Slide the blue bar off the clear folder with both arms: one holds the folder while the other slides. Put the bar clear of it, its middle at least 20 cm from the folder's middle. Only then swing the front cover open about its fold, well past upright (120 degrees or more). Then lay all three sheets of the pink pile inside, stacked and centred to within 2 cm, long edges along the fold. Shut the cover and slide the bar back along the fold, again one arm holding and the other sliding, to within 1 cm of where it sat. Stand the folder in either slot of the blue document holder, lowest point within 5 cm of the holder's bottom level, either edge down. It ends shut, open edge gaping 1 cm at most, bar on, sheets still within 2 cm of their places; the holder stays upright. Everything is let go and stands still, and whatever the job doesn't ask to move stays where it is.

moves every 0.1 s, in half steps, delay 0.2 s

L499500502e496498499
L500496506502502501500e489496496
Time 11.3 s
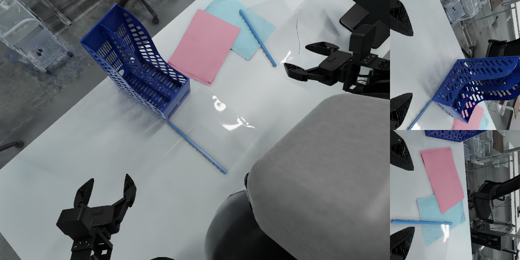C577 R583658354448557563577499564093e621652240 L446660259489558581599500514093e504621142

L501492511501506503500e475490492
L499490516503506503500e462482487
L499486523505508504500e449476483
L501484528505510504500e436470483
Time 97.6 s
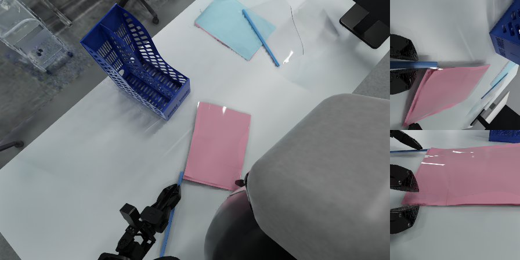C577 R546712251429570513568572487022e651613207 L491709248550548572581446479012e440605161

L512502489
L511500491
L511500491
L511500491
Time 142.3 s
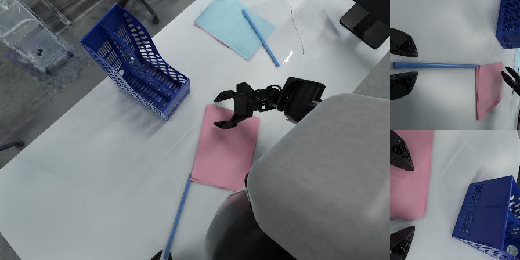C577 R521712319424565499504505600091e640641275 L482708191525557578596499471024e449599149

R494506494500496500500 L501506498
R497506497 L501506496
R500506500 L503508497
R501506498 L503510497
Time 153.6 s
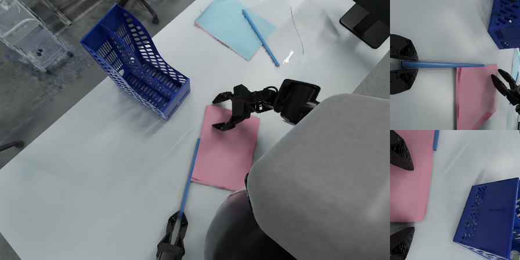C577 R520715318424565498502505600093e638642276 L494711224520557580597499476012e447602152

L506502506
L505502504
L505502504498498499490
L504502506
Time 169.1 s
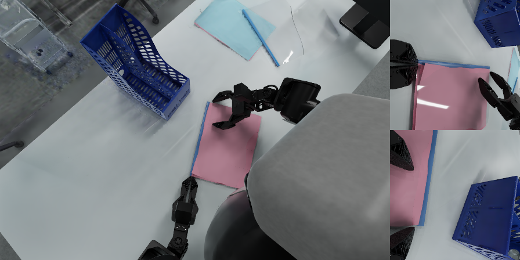C577 R520715319424565497501506600093e638641276 L503713254516558580598499481000e455615152

R508442513 L499446491498500499513
R528438503505500504482 L505454523491502501514
R550456489505500504482 L511478550482504502507
R568476481502502501484 L509480573482504502500
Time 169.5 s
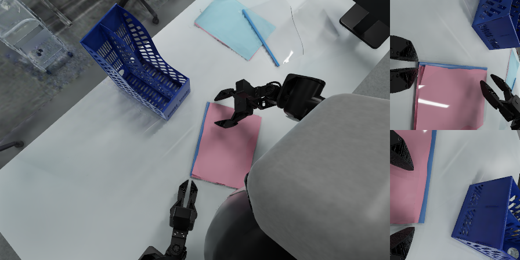C577 R525707319424565497501506600086e643637276 L503707253515564575598499481013e451612153

R539478490501502503493 L506478557493502502500
R541478491502500501482 L506482557493502502500
R551472486502500501483 L511498556482502504500
R565472482502500501486e554450470 L513486580484502505500
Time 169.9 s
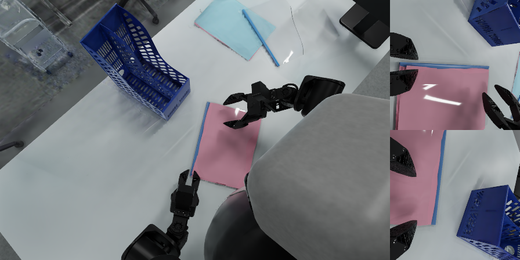C577 R535704314424565497501506600068e653630272 L504707262515573566598499479015e452620159

R542480489502500501494e534470474 L511482563493502502500
R542482487499502502484 L512488565489500502508
R553474482499502504485 L516502565477500505508
R557478481499504502488 L518490584484500503507e564602618
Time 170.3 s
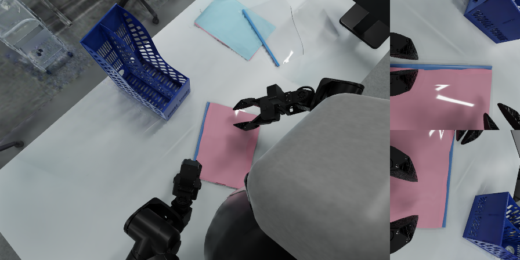C577 R543701311424564496501507600056e660623269 L505708270513581557598499478017e459634169

R547484480490508505492 L512492576480500504506e579588634
R537486477482512511495 L507502561470500507500
R532494481475516513500 L510494552468498506500
R525498483470518513500 L497500533465500509500e481502652
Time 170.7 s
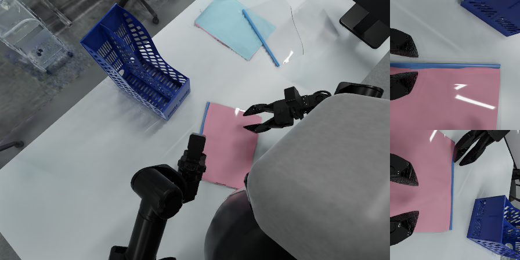C577 R553697305421560495506515599042e666615264 L509708281511590541597498478025e468649191

R517498487470518515500 L499502521458502511500e409456664
R517498487471518516500e496514456 L496502520454502512500e377418678
R517498487471518516500e494514454 L476508509469502517500e404426624
R516498489471520516500 L472508503489502513500
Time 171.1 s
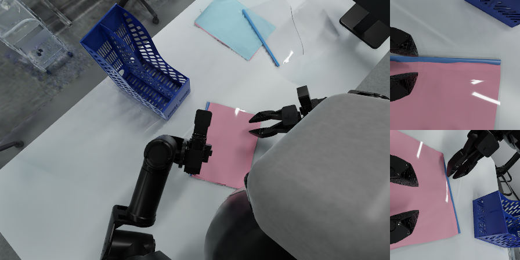C577 R557697300414551492514538591041e667615257 L513707286509598519598494479026e464648214

R518498489471520516500 L495504496
R519498487470520515500
R519500487470518515500 Le473474518
R519500487470518515500 Le467468523
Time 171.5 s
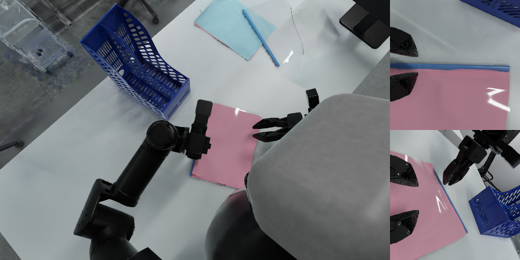C577 R560697295407537494520562576041e666617249 L510708286504599514598499479026e454640226

R517502487470520513500 L493498502
R518502485470520513500
R518500485471518516500 L504500499e478474516
R520500486470518515500 Le472468520
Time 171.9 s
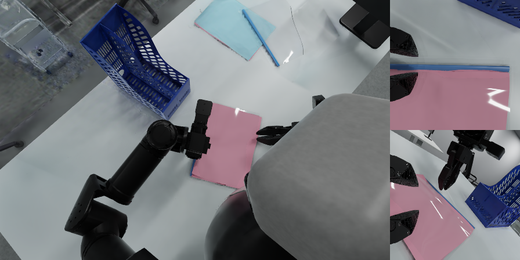C577 R563697291404527498521578559041e665618244 L509708286504599514598500479026e451637227

R518502485470518515500 L494500500
R518502485470518515500e486510466
R518502483470518515500e487510464
R518500489470520513500 Le479472518
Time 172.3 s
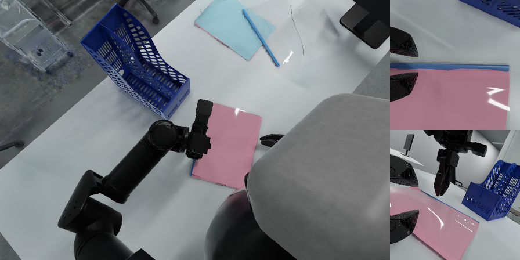C577 R567697286401515505516593534041e663619238 L509708286504599514598499478026e448634230

R518500491473518512500 Le478470520
R516500491477514511500 L496498501
R513502492482512509500
R507502498491508503500
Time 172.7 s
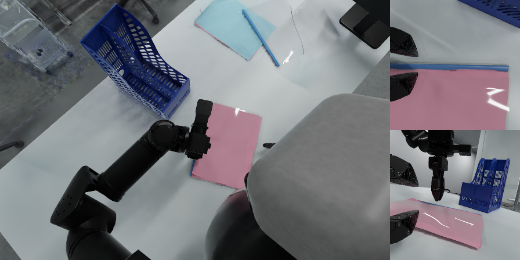C577 R570697283401509513511598516041e662620234 L509708286503599514598500479026e446632231

R506500500492506504500 Le487478515
R506500500492506506500 Le485474518
R507502498490508505500 L493500502
R507500498490508505500
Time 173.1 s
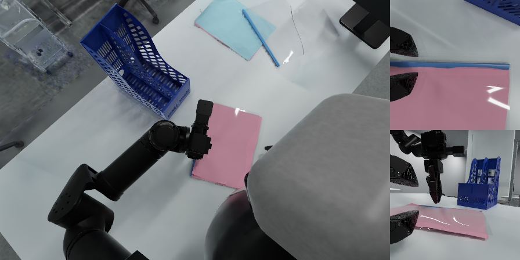C577 R571697282402506517507599507041e661620232 L509708286504599514598499479026e446630232

R507500498490508505500
R506502500492506504500
Le492484512
R502500507 Le492486510
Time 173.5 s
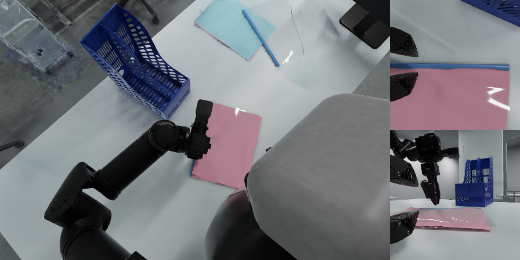C577 R572697280402504522504600499041e660620231 L509708286504599514598499479026e445629233

R500498506
R500498506
R500498506
R500498506
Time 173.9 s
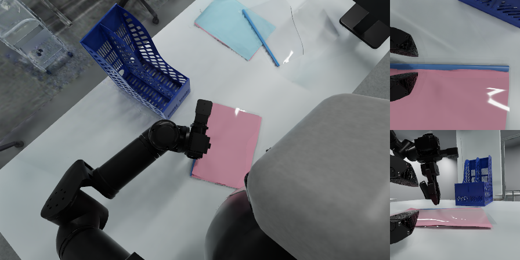C577 R572697281403504522504600499041e660620231 L509708286504599514598499479026e444627234

hold
hold
hold
hold
L501502496
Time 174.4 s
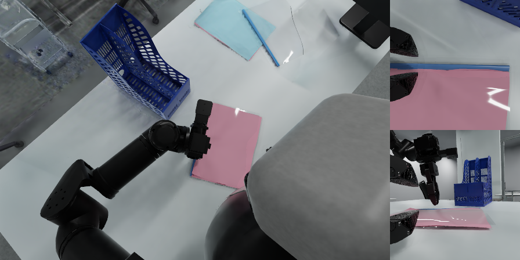C577 R572697281403504522504600499041e660620231 L509708286504599514598499479026e444627233

L503504492
L501506490
L501506490
L500508494e496492505
L501510498e497490509
L497508501
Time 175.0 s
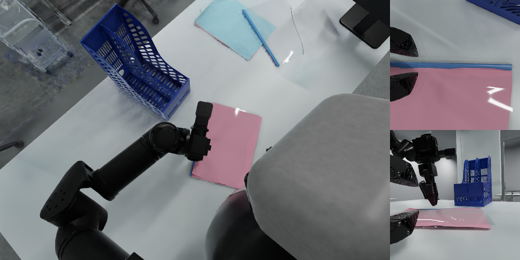C577 R572697281403504522504600499041e660620231 L510709284505599514598498479026e443627233

L497510501
L497512503
L497510501
L500510500
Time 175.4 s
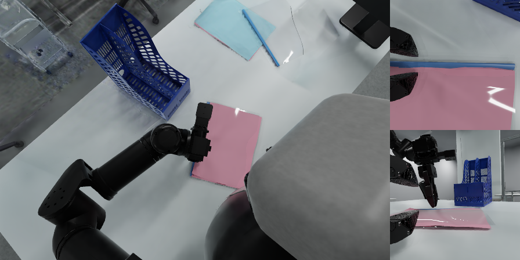C577 R572697281403504522504600499041e660620231 L509711285504599514598499479026e443626234

L501512498
L501512498
L501512498
L500500500
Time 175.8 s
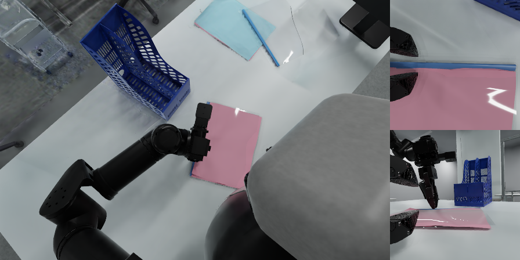C577 R572697281403504522504600499041e660620231 L509712285504599514598499479026e443626234

L500500500
L500500500
hold
hold
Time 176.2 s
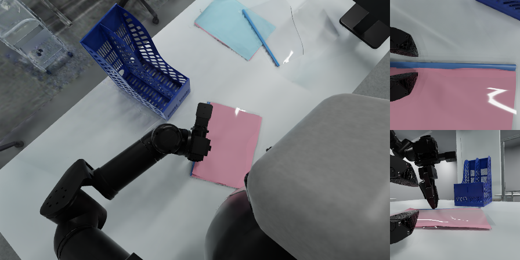C577 R572697281403504522504600499041e660620231 L510712285504599514598499479026e443627234

hold
L499504502500500500491
L499506502500500500491
L497504501502500501488
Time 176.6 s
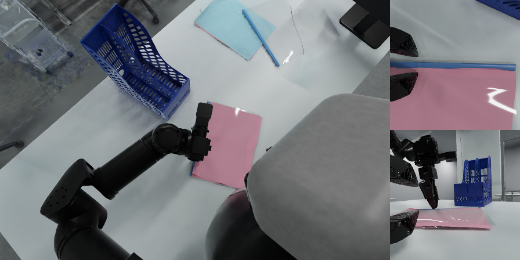C577 R572697281403504522504600499041e660620231 L510712285504599514598499479025e443627234

L493504502502500501492
L494506500501500503483
L494506500499498502484
L494506498499500502487
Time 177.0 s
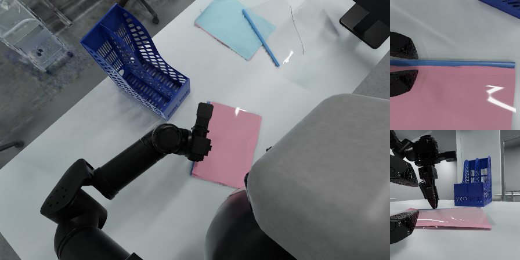C577 R572697281403504522504600499041e660620231 L510712286505599515598498478014e443627234

L496506499500500500488
L496506499500500500488
L496506499
L496506499
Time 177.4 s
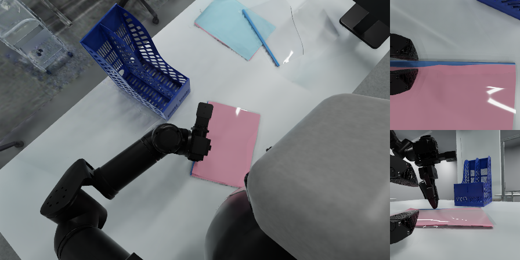C577 R572697281403504522504600499041e660620231 L510712286505599515598498478013e443627234

L496504499
L495502496
L495500496
L500500500
L500500500
hold
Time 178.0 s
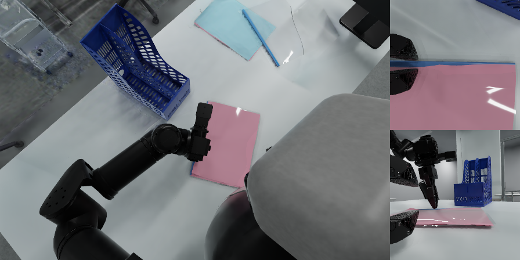C577 R572697281403504522504600499041e660620231 L510712285505599515598499478013e443626234

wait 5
L500492500498500493490
R498500499 L500484500498500489490
L494476504499500489490
R498500499 L496468505501500492490
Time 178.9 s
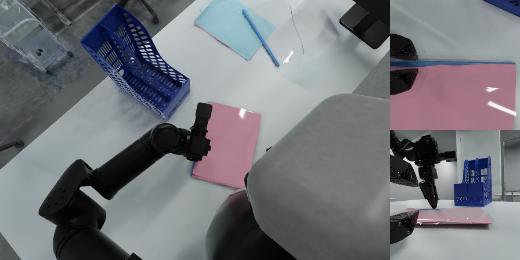C577 R572697281403504522504600499041e660620231 L510711285509599513597494478013e442626233

R498500499 L497464503
R497500501 L499466504
R497500501 L501470504
L500482506
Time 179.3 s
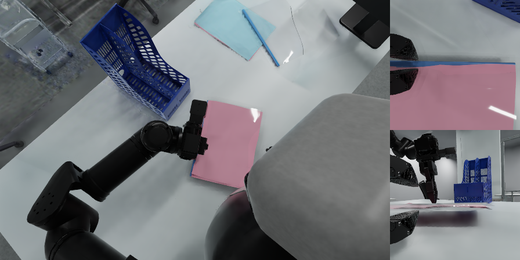C577 R572697281403504522504600499041e660620231 L510704285512598512597490478013e440623232

R499500497 L498484506
L499484504
R498500499 L499482504
L499484504
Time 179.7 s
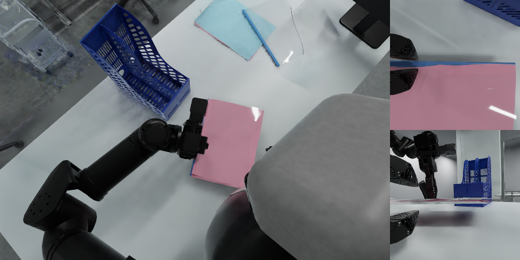C577 R572697281403504522504600499041e660621231 L510702285512598513597490478013e439622233

L499486504
L501486504
L501486504
L501490504
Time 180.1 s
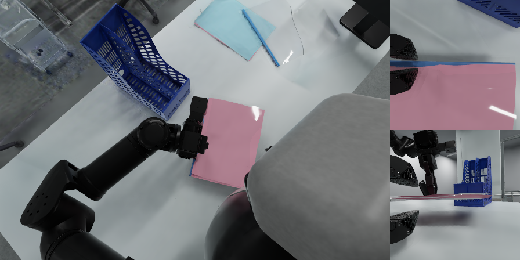C577 R572697281403504522504600499041e660621231 L510700285512598513597491478013e439621233

L499494504
L499496502e496490505
L499496502e496490505
hold
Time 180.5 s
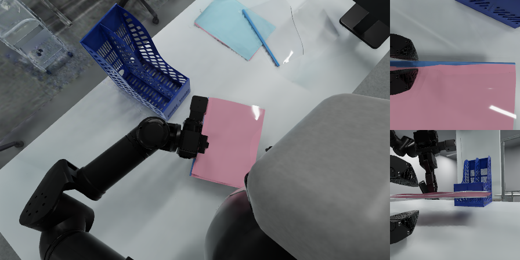C577 R572697281403504522504600499041e660621231 L510699285512598513597491479013e438621233

hold
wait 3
R473500506
R447500512
R434496516
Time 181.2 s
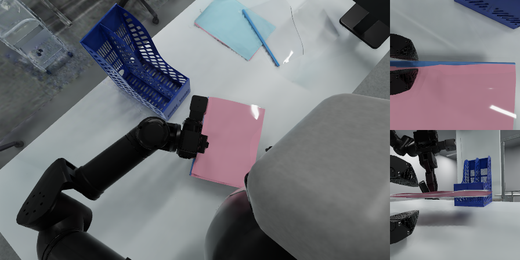C577 R569698282403505522505600499041e659622230 L510698285512598513597491478013e438620233

R435498516
R461498510
R466496507
R465500509
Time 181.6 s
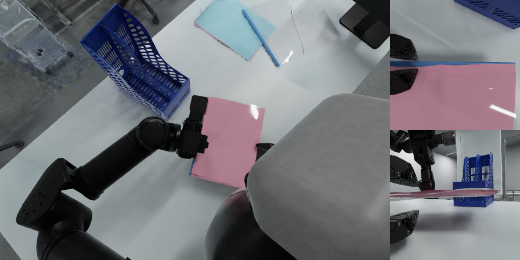C577 R559697284403504522504600499041e656626230 L510698285512598513597491478013e438620233

R459498509
R477498507
R482498504
R482500504
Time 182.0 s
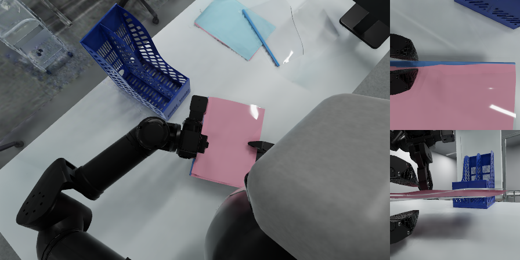C577 R552697286403504522504600499041e654629230 L510698285512598513597491478013e438620234

R479500506
R484500505
R486500504
R489500502
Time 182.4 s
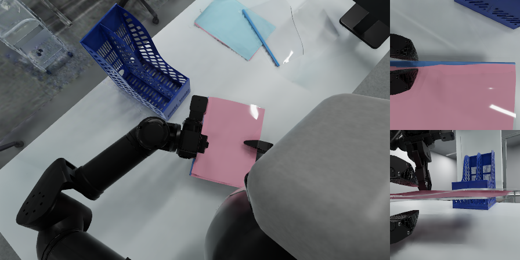C577 R549697287403504522504600499041e652631231 L510698285512598513597491478013e438620234

R489500502
R489500502
R491500501
R496500501500500500460
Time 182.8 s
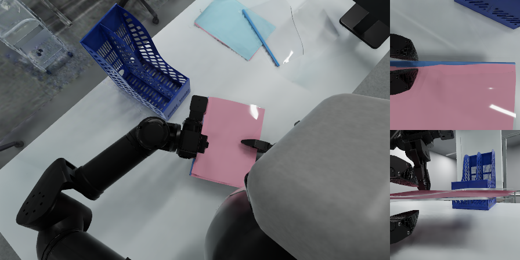C577 R547697287403504522504600499041e651632231 L510698285512598513597491478013e438620234

R498500499500498500460e492504493
R500500500500498500468e494504494
R503500505503502499488
R503500505503502499493
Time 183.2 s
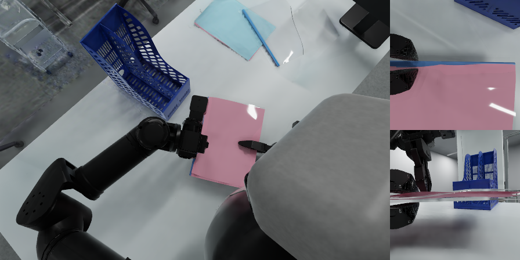C577 R546697286402504521504600499007e650632230 L510698285512598513597491478013e438620234

R503500503500502500493
R501502503500500500493
hold
hold
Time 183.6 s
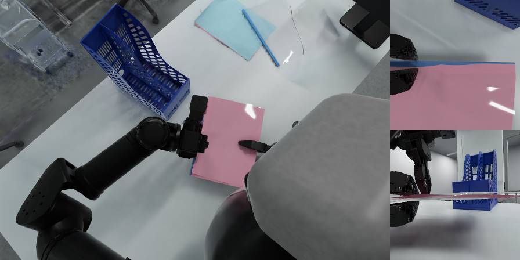C577 R546697287402504522504600499007e650632230 L510698285512598513597491478013e438620234

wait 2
L500500500500500500514
L500500500500500500513
L500500500500500500511
R497498495
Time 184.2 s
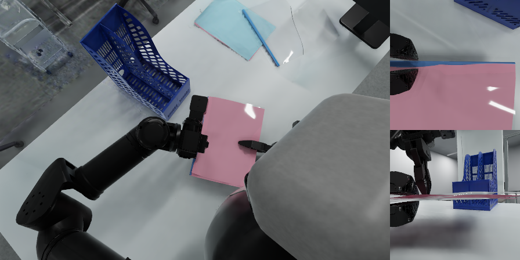C577 R546698288403504522504600500007e650633230 L510698285512598513597491478022e438620234

R497498495
R499500496
hold
L480482489
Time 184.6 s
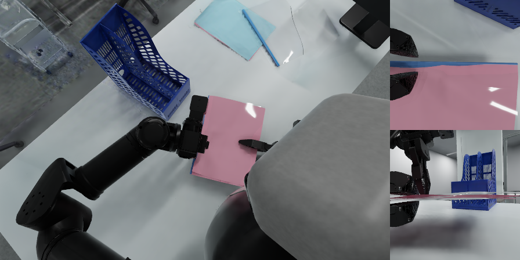C577 R546698288403504522504600500007e650633230 L510698285512598513597491478024e437619233

L460464476
L448454474
L443456476510496501508
L441460476516492501508
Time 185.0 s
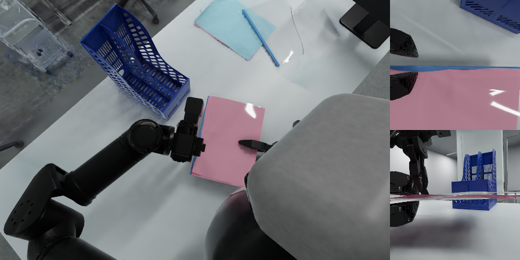C577 R546698287402504522504600500007e650633230 L504693281513598513597490478024e433615227

L445468475516492501506
R501482504512500502493 L446470473518492502512
R501464509523502501493 L439470473523488501511
R501460511525502502493 L442474472520488503508
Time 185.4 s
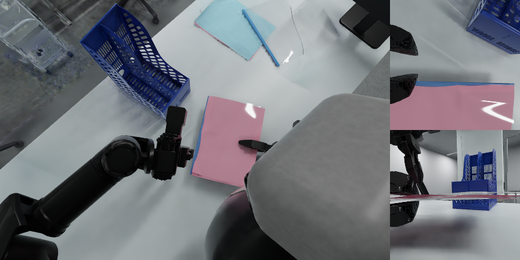C577 R546697287402503522504600502007e650632229 L493686277511596525598493482033e426607211

R501460509525502502493 L443476470520490503514
R501458511527502503493 L440472471525490502511
R501460511525500502493 L441476469520488503509
R502462513525500502493 L444476466518488502513
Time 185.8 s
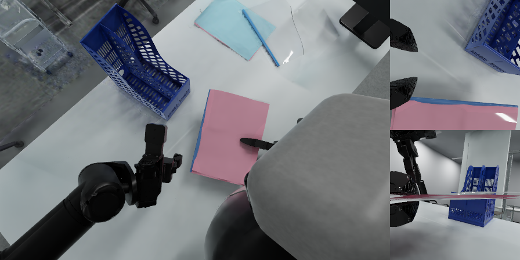C577 R546688289403498523502598521007e651630227 L481680273508590543599496489049e424593191

R503460516527502501493 L442476466520488503511
R502464513525502502493 L443480462518488504509
R501464515525502502493 L446480461518488502514e539398448
R501462522527504501493 L443478464521488501511e541398461
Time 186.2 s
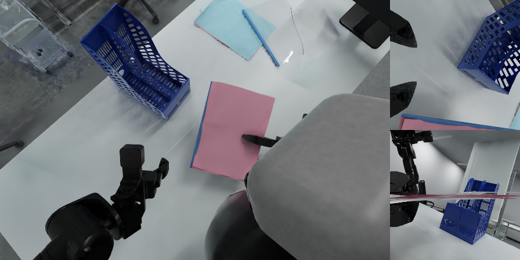C577 R546681291403493522501593537007e651629225 L470675269503582557600499497061e428575174

R501464522525504500493e491502484 L444486458515490501508
R501466522525504500493e488504485 L444486460516488501513
R501466528528504499493 L436480464520486503511
R501468528525504500493 L441486461516488501509
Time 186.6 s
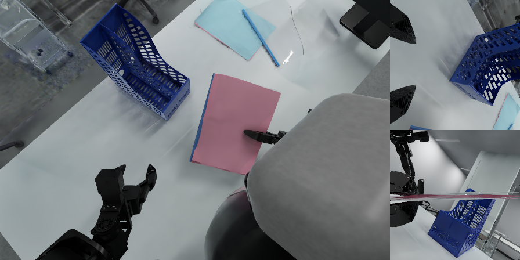C577 R547674294403489522502585553007e650629224 L460668264498572570600499504073e436559166

R500468532525506500493 L441486461516488501514
R499468534528506499493 L436482464520486503511e509486497
R500470532526504498493 L440484465518488502509e502494501
R500466538530506498493 L468500475506494500500
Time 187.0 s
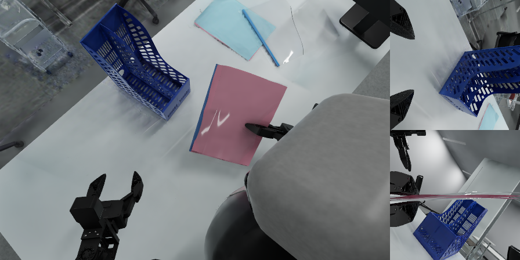C577 R547669299404486522505574568007e649630223 L448663259491559580599499512089e440554163

R497460546535508497493 L491504489
R498454550539508498493
R498454550539508498493
R501456549539508498493
